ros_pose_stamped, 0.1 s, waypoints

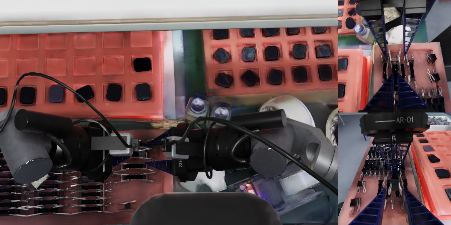R 245 51 100, -1 89 -45, 100 0 -1, 37. L 246 101 100, 0 -60 -80, -100 0 -1, 9. Camera 142 9 1062, 20 0 -98, -2 -100 0
right_pose: {position: {x: 0.2450, y: 0.0512, z: 0.1001}, orientation: {x: -0.603, y: -0.603, z: -0.366, w: 0.373}}
right_gripper: {position: 0.0374}
left_pose: {position: {x: 0.2458, y: 0.1008, z: 0.0995}, orientation: {x: 0.668, y: -0.673, z: 0.226, w: 0.223}}
left_gripper: {position: 0.0091}

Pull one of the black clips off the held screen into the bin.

right_pose: {position: {x: 0.2448, y: 0.0514, z: 0.1003}, orientation: {x: -0.602, y: -0.603, z: -0.367, w: 0.372}}
right_gripper: {position: 0.0000}
left_pose: {position: {x: 0.2449, y: 0.1004, z: 0.0991}, orientation: {x: 0.671, y: -0.671, z: 0.223, w: 0.222}}
left_gripper: {position: 0.0000}
